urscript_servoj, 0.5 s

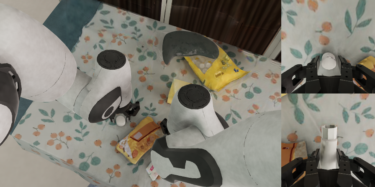R joints -8 20 30 -142 -28 158 19, 423 -43 39, 2 0 -100, -32 -95 -1, 35. L joints -8 16 -3 -147 1 161 -86, 432 163 31, -2 -1 -100, 50 -87 -1, 39. Camera 123 -48 865, 45 19 -87, 40 -92 0
servoj([-0.1370, 0.3481, 0.5172, -2.4791, -0.4805, 2.7616, 0.3400]) # right
rq_move(150) # right
servoj([-0.1411, 0.2731, -0.0457, -2.5644, 0.0142, 2.8151, -1.5087]) # left
rq_move(139) # left

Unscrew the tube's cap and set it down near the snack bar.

servoj([-0.2067, 0.2785, 0.5992, -2.4993, -0.3714, 2.7078, 0.2611]) # right
rq_move(107) # right
servoj([-0.1434, 0.1752, -0.0431, -2.5861, 0.0059, 2.7575, -1.5188]) # left
rq_move(102) # left
